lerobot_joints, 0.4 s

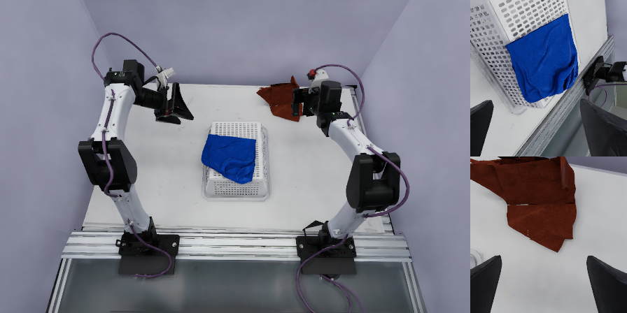R joints 5 98 71 -1 -5 -3, 499 -245 172, 85 17 -50, 19 -98 -1, 87. L joints 3 110 106 -72 53 8, 379 190 234, 18 -80 -58, -30 -60 74, 87. Camera -136 27 961, 45 -1 -89, 1 -100 2
{"right_j1.pos": 4.8, "right_j2.pos": 97.6, "right_j3.pos": 70.7, "right_j4.pos": -1.1, "right_j5.pos": -5.4, "right_j6.pos": -2.7, "right_grip.pos": 100, "left_j1.pos": 3.1, "left_j2.pos": 109.5, "left_j3.pos": 106.5, "left_j4.pos": -71.9, "left_j5.pos": 53.3, "left_j6.pos": 8.4, "left_grip.pos": 99}

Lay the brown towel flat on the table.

{"right_j1.pos": 3.6, "right_j2.pos": 94.8, "right_j3.pos": 66.9, "right_j4.pos": 0.4, "right_j5.pos": -6.8, "right_j6.pos": -3.8, "right_grip.pos": 100, "left_j1.pos": 4.0, "left_j2.pos": 108.0, "left_j3.pos": 108.0, "left_j4.pos": -73.3, "left_j5.pos": 55.0, "left_j6.pos": 9.5, "left_grip.pos": 100}
